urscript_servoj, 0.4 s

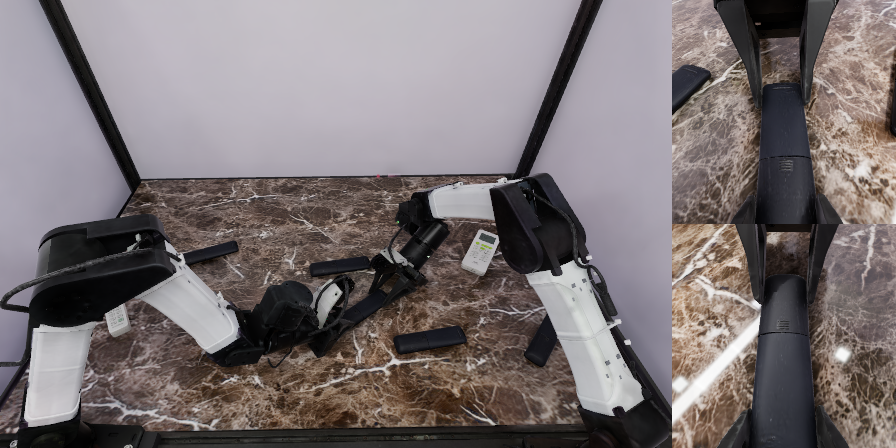R joints 31 143 107 -70 -51 -110, 309 -93 14, -51 61 -60, 77 64 0, 37. L joints -62 119 45 44 -9 -4, 246 -16 18, 53 -69 -50, -80 -61 -1, 36. Camera -174 -20 663, 73 3 -68, 4 -100 -1
servoj([0.5357, 2.5018, 1.8651, -1.2134, -0.8824, -1.9207]) # right
rq_move(155) # right
servoj([-1.0841, 2.0744, 0.7850, 0.7652, -0.1553, -0.0666]) # left
rq_move(158) # left

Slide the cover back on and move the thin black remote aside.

servoj([0.5843, 2.5095, 1.8503, -1.2179, -0.9206, -1.9300]) # right
rq_move(255) # right
servoj([-1.0829, 2.0467, 0.7899, 0.7235, -0.1665, -0.0706]) # left
rq_move(101) # left
